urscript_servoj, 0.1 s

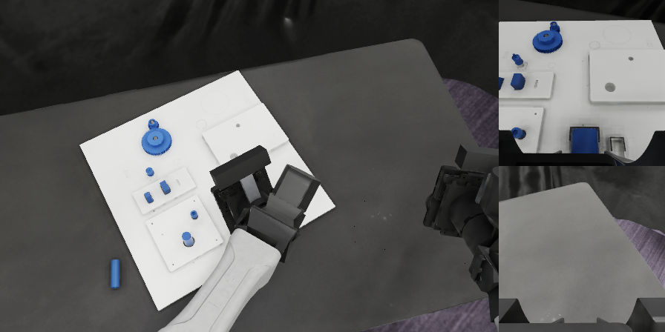R joints -23 64 45 -22 2 1, 286 -377 130, 69 -33 -65, -43 -90 1, 37. L joints -47 129 100 -32 -42 -50, 414 -67 36, 74 19 -65, 25 -97 -1, 49. Camera 159 -2 780, 40 -13 -91, -29 -96 1
servoj([-0.4048, 1.1104, 0.7941, -0.3825, 0.0322, 0.0201]) # right
rq_move(127) # right
servoj([-0.8287, 2.2566, 1.7528, -0.5644, -0.7403, -0.8709]) # left
rq_move(86) # left

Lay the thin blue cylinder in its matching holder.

rq_move(126) # right
servoj([-0.8284, 2.2196, 1.8586, -0.6999, -0.7328, -0.8605]) # left
rq_move(88) # left
